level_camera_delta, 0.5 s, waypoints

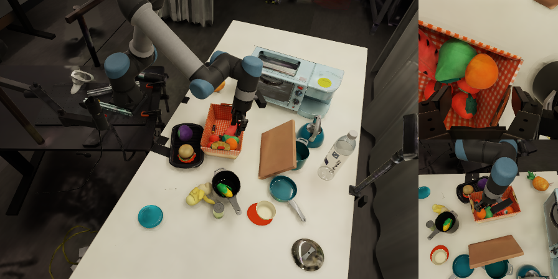R 110 881 713, -14 97 -22, 20 -19 -96, 59. Camera 1056, 0 80 59, 100 0 0

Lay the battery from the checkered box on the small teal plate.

R435551621522541500501
